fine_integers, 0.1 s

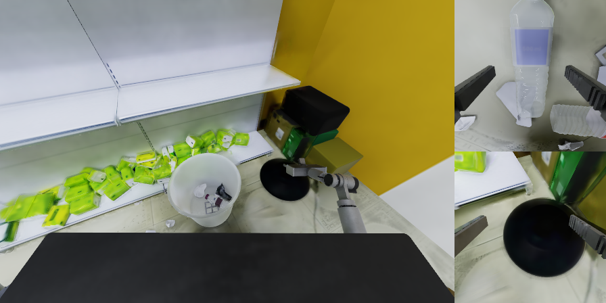R 652 -391 328, 73 1 -68, 2 -100 1, 92. L 118 650 81, -1 0 -100, 90 -44 -1, 79. Base. Camera 144 1 1023, 66 0 -75, 0 -100 0
65195,-39076,32755,-28825,-343,-12473,9200,11773,65007,8089,-26621,-16620,69,7896,0,0,0

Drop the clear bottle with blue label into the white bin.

65195,-39077,32755,-28835,-324,-12458,9200,11659,64455,6008,-26600,-16675,110,7970,0,0,-1
